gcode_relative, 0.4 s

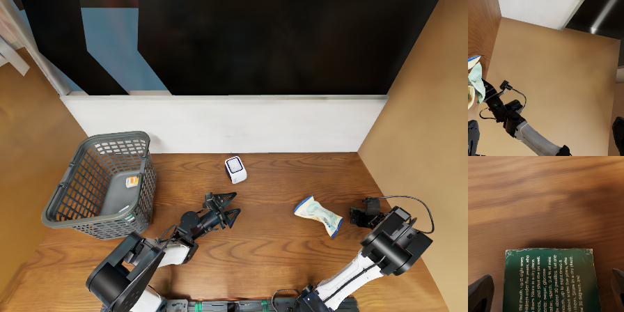R 348 -609 27, 70 -13 -70, -16 -99 3, 79. L 307 -18 219, 55 -83 7, 18 19 97, 88. Camera -40 -1 871, 67 -2 -74, -2 -100 1

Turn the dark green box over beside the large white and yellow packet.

T1 G91 G1 X0.4 Y0.0 Z0.6 A0.0 B0.0 C0.0 S97.8
T2 G91 G1 X-0.3 Y0.3 Z0.4 A0.0 B0.0 C0.0 S88.0
